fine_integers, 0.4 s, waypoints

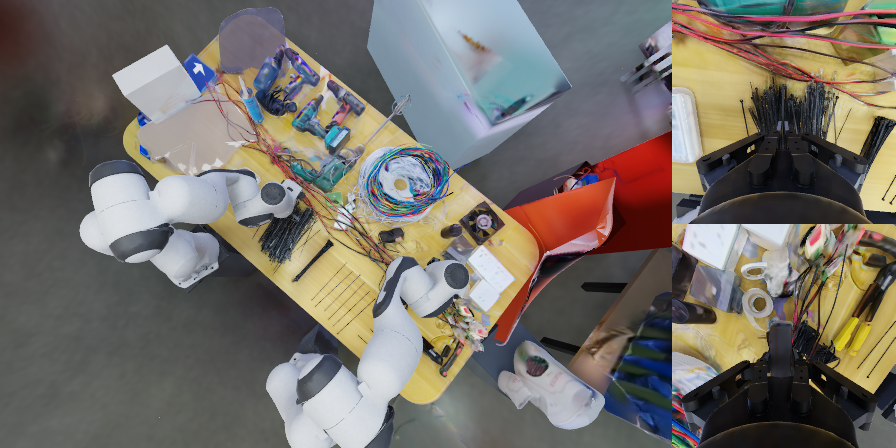R 524 -333 136, -1 0 -100, -90 -44 1, 29. L 335 181 56, 0 1 -100, 21 -98 -1, 2. Camera 294 -117 1406, 11 10 -99, 72 -69 1
52373,-33278,13649,26597,-16612,-111,2948,33470,18091,5646,-31164,-3367,-30,246

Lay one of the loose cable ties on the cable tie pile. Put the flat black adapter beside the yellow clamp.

48783,-37128,13647,26096,-17574,-98,0,32909,15516,3451,-30956,-5052,89,11
